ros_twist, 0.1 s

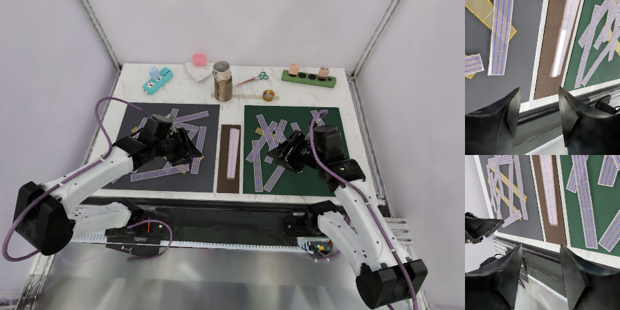R 187 -165 168, 61 54 -58, -17 -62 -76, 45. L 216 112 115, 47 -47 -75, 13 -80 58, 45. Camera -199 -35 866, 49 1 -87, 1 -100 -1

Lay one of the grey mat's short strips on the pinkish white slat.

right_twist: {linear: {x: 0.060, y: -0.060, z: -0.148}, angular: {x: -0.86, y: 1.19, z: -0.18}}
right_gripper: {position: 0.046}
left_twist: {linear: {x: 0.191, y: 0.003, z: -0.094}, angular: {x: 0.96, y: 0.75, z: -0.43}}
left_gripper: {position: 0.045}
